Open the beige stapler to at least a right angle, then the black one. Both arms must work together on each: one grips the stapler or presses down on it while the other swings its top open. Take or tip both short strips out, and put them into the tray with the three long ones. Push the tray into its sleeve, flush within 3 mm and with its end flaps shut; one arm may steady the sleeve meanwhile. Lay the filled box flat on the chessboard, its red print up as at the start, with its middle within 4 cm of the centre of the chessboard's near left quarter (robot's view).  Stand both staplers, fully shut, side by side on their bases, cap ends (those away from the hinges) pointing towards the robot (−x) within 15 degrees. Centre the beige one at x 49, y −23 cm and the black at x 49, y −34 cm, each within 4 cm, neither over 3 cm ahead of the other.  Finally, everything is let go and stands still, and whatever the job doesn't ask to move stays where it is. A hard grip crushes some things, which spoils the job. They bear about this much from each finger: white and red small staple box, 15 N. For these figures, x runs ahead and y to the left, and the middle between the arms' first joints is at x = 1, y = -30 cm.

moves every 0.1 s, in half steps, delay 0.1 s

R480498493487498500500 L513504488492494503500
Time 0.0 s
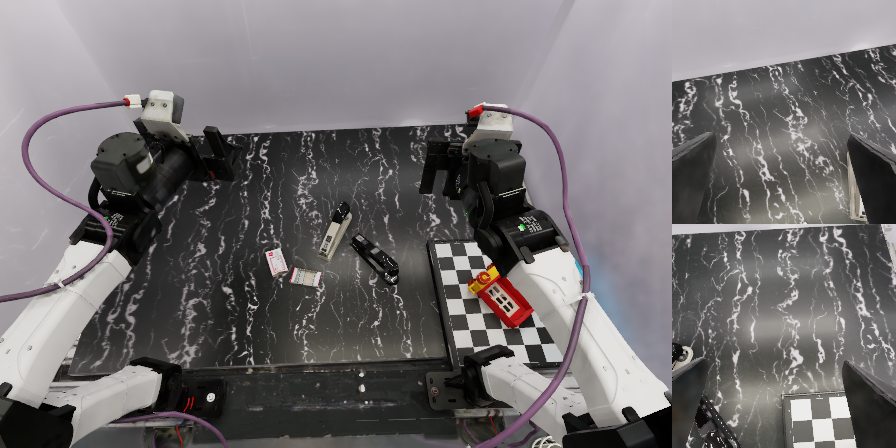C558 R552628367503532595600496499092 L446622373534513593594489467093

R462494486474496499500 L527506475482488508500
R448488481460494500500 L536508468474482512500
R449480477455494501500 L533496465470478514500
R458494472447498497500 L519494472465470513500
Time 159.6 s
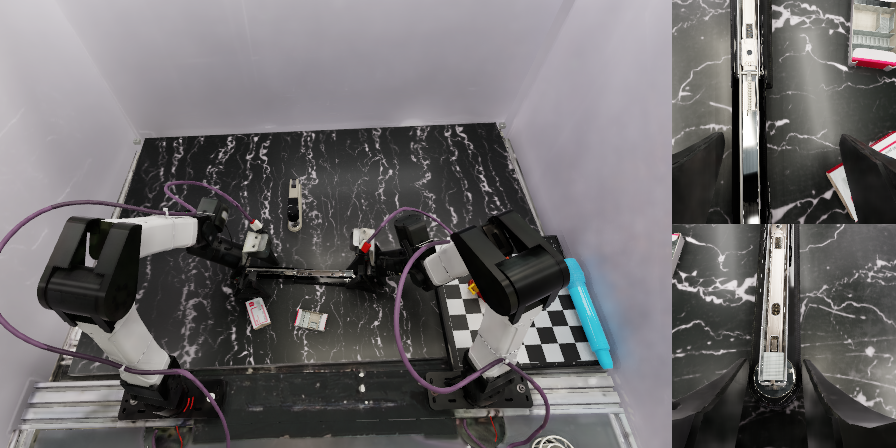C558 R503699340408539504503497600036 L464699341584552484487490401081

L569478533513492488500
L560478538515490489500
L557480535515492489500
L548482530513492490500
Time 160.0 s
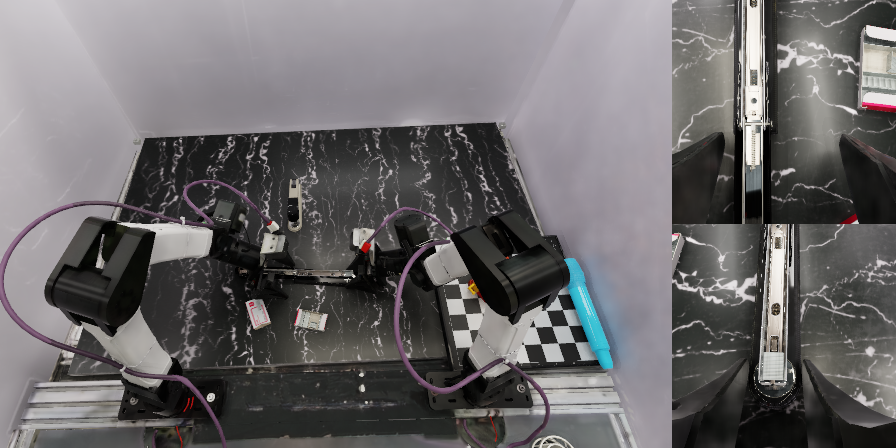C558 R503699340408539504503497600036 L473699340585550484487492401081

L535492533512492492500
L525500532510492495500
L519506530511492496500
L516508527510494498500
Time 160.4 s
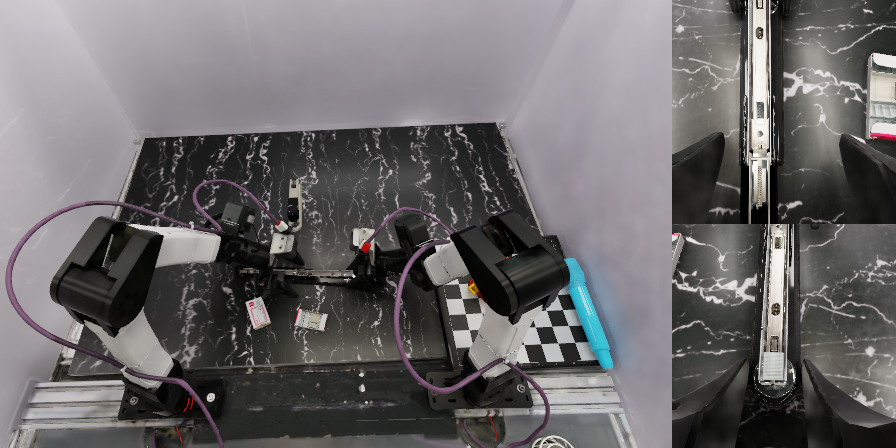C558 R503699340408539504503497600036 L477700341586548485487493401081

L513504525510494498500
L509504529510494498500
L508508528511494499500
L506510526511494499500
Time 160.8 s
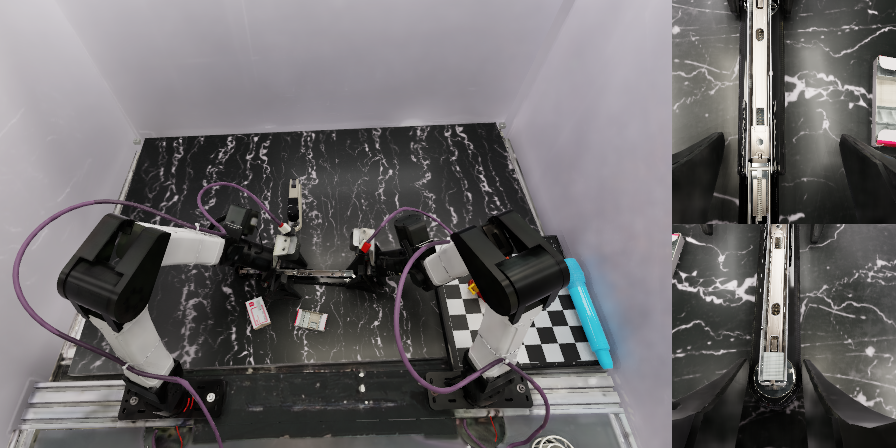C558 R503699340408539504503497600036 L478702341587548486487493401081

L505506525510494501500
L503502524508494499500
L503502521507494501500
L503502521507494501500
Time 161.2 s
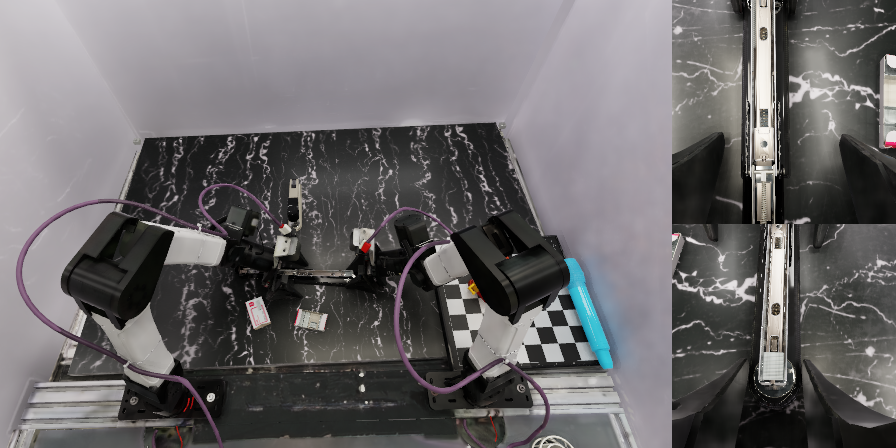C558 R503699340408539504503497600036 L478703342587547486487494401081

L501502520507494501500
L501502520507494501500
L501502517506494502500
L500500516506494502500
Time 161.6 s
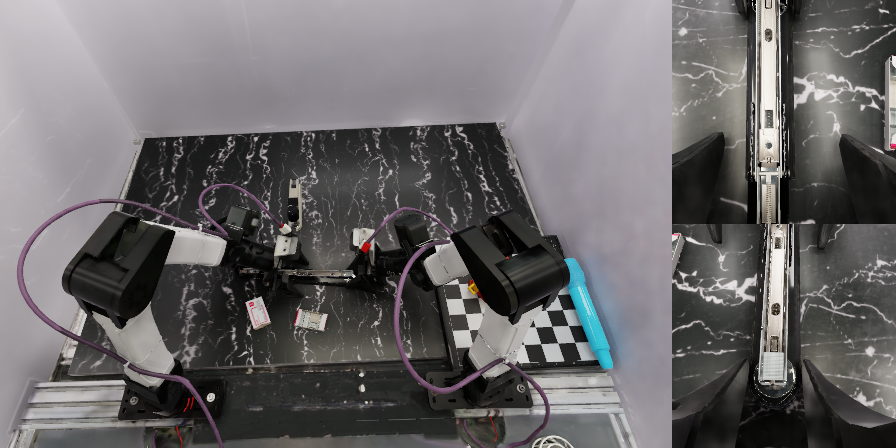C558 R503699340408539504503497600036 L479703343587547488488496401081

L498500511
L499500507
hold
hold
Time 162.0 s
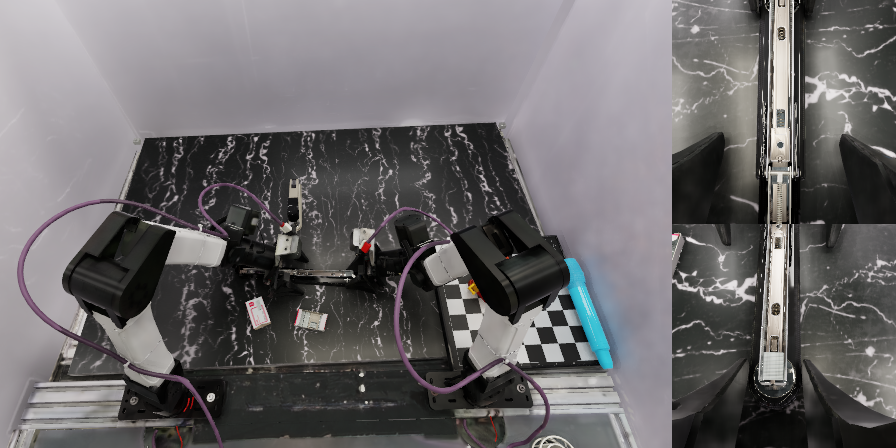C558 R503699340408539504503497600036 L479703345587548490490497401081

hold
hold
hold
L500498497500500500460
L500500497500500500460
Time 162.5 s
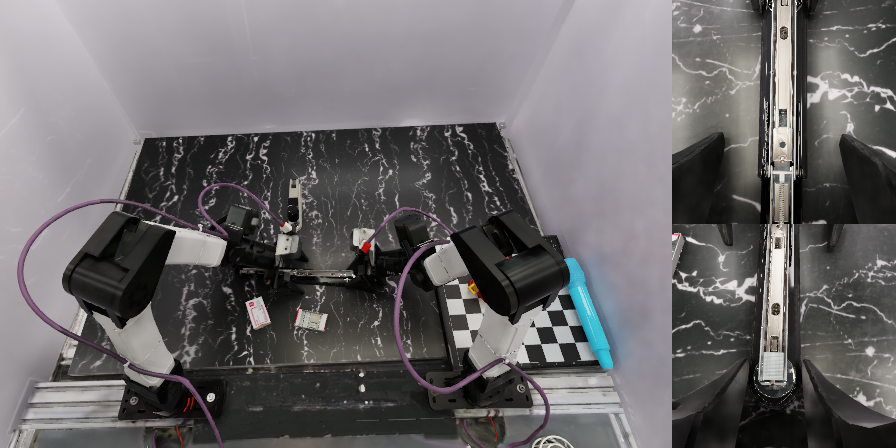C558 R503699340408539504503497600036 L479703345587548491491498400072

L498500496497502500460
L500498494497502500460
L500498494497502500461
L500498497497500500467
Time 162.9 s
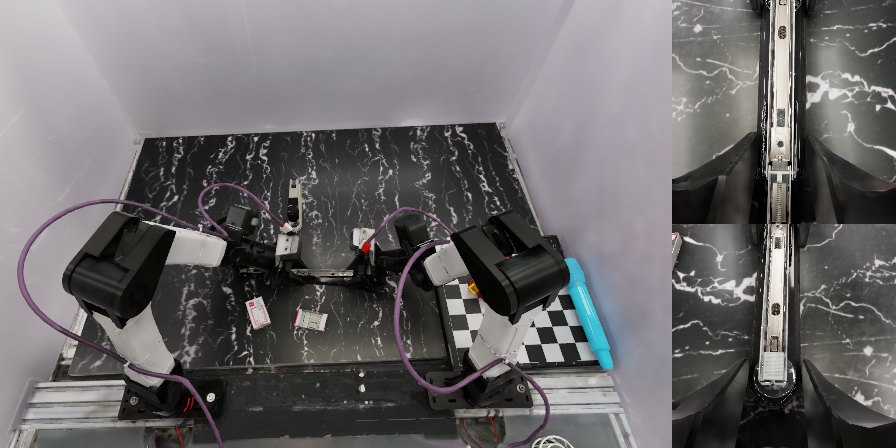C558 R503699340408539505504496600036 L479703345587548491490498400034

L500498497497500500467
L500498497497500500467
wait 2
R500500500500500500540
R500500500500500500540
R500500500500500500540
R500498500500500500509
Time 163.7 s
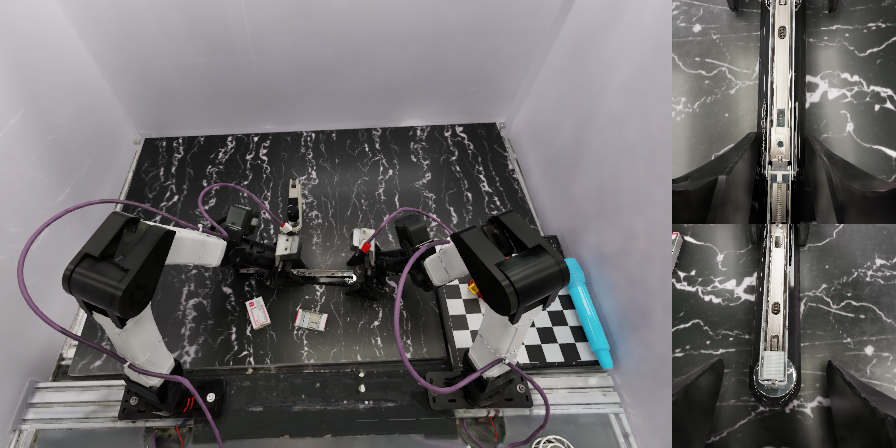C558 R503699340408539505504496600075 L479703344587548490490498400034

hold
hold
hold
hold
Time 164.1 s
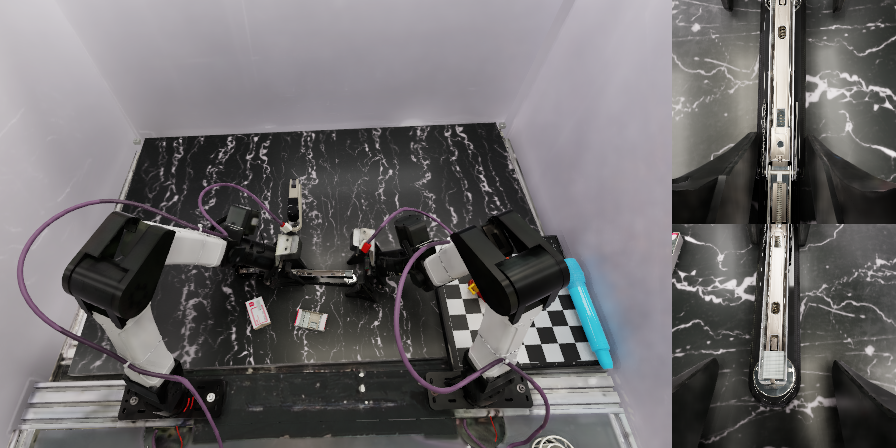C558 R503699340408539505504496600078 L479703344587548490490497400034

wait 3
R514494499
R528488498
R545480497
R558476494
R564474490
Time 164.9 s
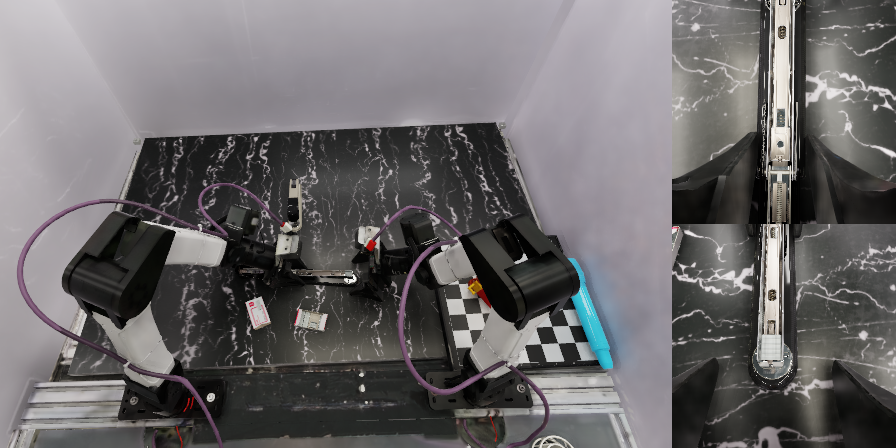C558 R508696341408540507506496600078 L479703344587548490491497400034

R568476482500492500500
R547484479499490502500 L500482500
R524490481499490502500 L500464500
R502492489502490504500 L500442506
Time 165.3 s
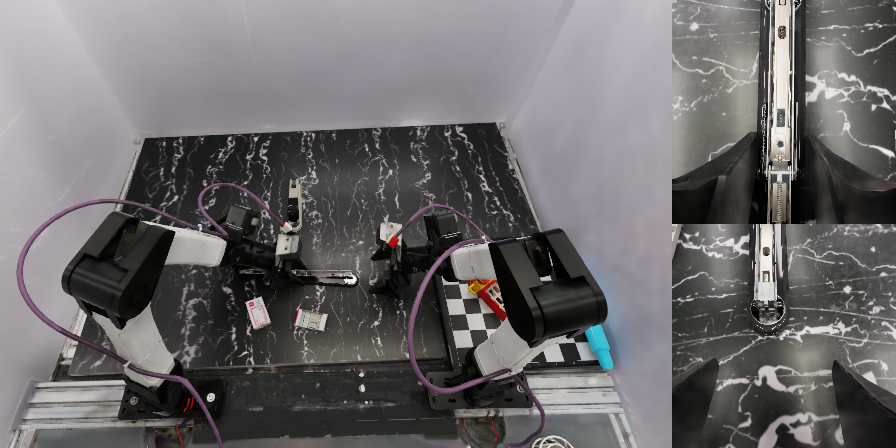C558 R518695339409541508508498600078 L478703343586549489491494401034

R494490498503492505500 L504422520507502498490
R493486505506494505500 L510402538512502495490
R493486505506494505500 L511394546517502493490
R492486506505494504500 L506394545514502493490
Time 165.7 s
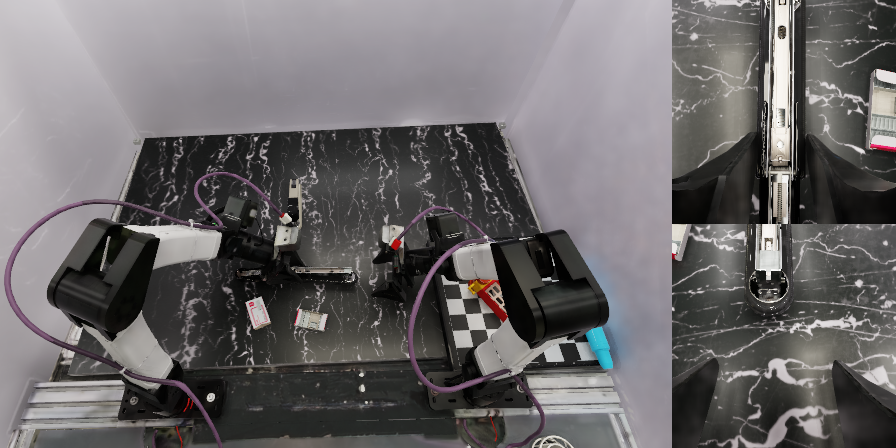C558 R518695338409540506505498600078 L478693344586550487491490401034

R495488506505496504500 L503398542514502493490
R496494505 L501420535514502493490
L501444527480484496490
L501464520444466497490
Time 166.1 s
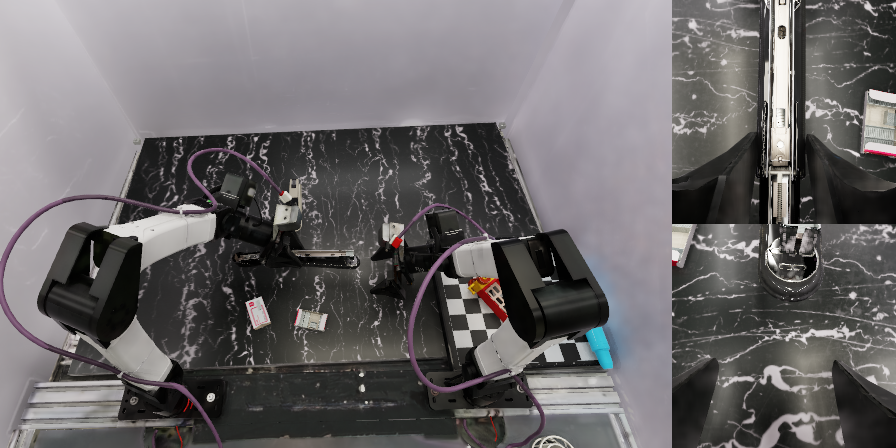C558 R517693339408539505503496600078 L479683347586550488493488401034

L504472520408446500490
L507476522385434501490
L508484518368428503490
L508486515360424503490
